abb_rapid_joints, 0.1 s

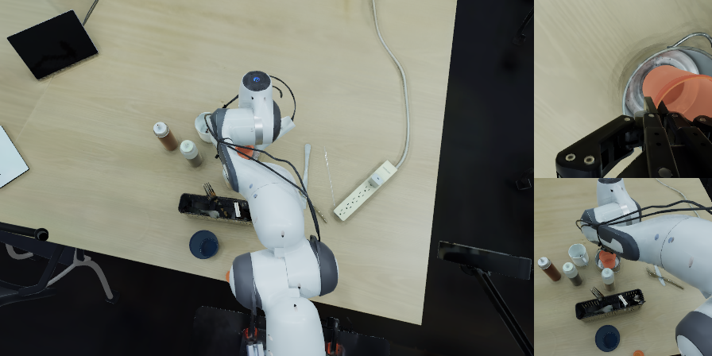R joints 15 64 4 -56 1 116 -33, 725 245 81, -8 5 -100, -74 67 10, 5. Camera 286 120 1284, 25 4 -97, 16 -99 0
MoveAbsJ [15.2,63.7,3.6,-56.2,1.5,116.4,-33.2], vmax, fine, tool0;
g_MoveTo 5.2;

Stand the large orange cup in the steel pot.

MoveAbsJ [14.8,64.2,4.0,-55.7,2.0,117.1,-34.1], vmax, fine, tool0;
g_MoveTo 0.0;
